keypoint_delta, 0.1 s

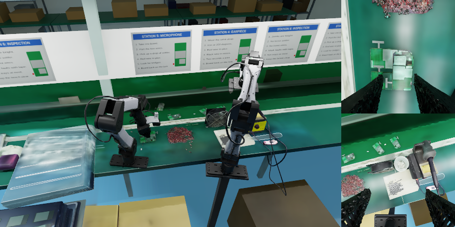R 361 599 911, 5 88 47, 99 1 -12, 94. L -137 853 866, 26 96 6, 20 1 -98, 53. Camera 902, 0 63 78, 100 0 0

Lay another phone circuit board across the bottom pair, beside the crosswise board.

R500500500 L492482526449511506419506486
